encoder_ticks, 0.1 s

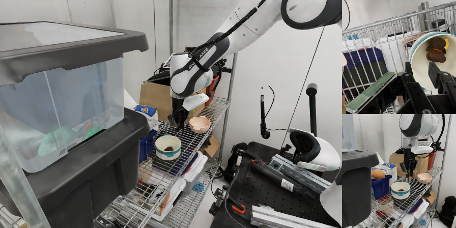R joints 0 35 -5 -107 5 142 0, 635 -49 129, -1 1 -100, 14 99 1, 30. Camera 219 621 650, 50 -72 -49, -82 -57 0
2048,2444,1991,833,2103,3658,2042,30

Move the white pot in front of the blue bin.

2048,2471,1986,864,2099,3656,2048,30
